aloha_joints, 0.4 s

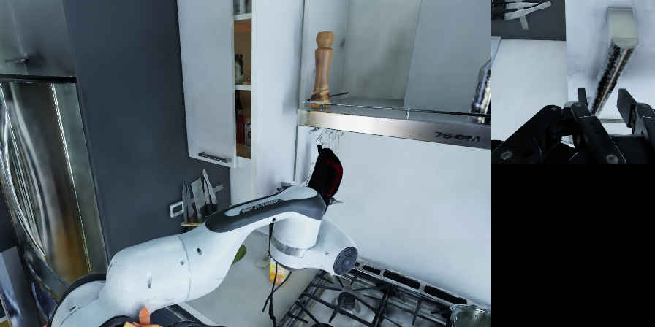R joints 7 3 -23 -96 93 105 -9, 690 65 532, 51 86 -1, 0 1 100, 37. Camera 10 -413 912, 70 64 -32, 68 -73 0
[0.126, 0.048, -0.398, -1.670, 1.627, 1.832, -0.165, 0.41]

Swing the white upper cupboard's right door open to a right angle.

[0.068, -0.007, -0.444, -1.734, 1.597, 1.717, -0.172, 1.00]
